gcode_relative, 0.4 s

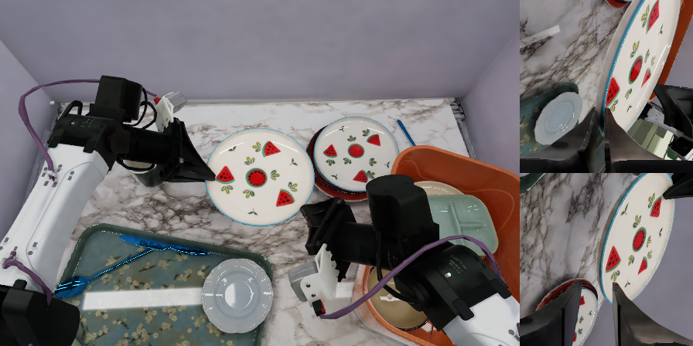R 348 -86 222, 31 73 -61, 49 42 76, 31. L 451 92 203, 16 -80 -58, 0 -59 81, 7. Camera 159 -2 772, 45 -1 -89, -1 -100 0

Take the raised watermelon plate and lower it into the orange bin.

T1 G91 G1 X-0.2 Y-0.1 Z1.2 A0.1 B-0.2 C0.0 S31.0
T2 G91 G1 X0.3 Y0.3 Z1.0 A0.0 B0.0 C0.0 S0.0
